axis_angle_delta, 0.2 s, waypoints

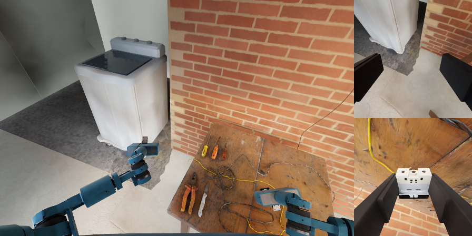R 414 -416 80, 49 -18 -86, -4 97 -23, 37. L 668 157 122, 77 2 -64, 3 -100 0, 72. Base. Camera 60 -2 847, 76 0 -65, -1 -100 0

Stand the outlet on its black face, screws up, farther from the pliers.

right position: 0.6 -1.1 -0.4; rotation: -0.74 -0.12 0.66 7.0; gripper: 0.0
left position: 0.0 0.0 0.0; gripper: 7.1
base: 0.0 0.0 0.0
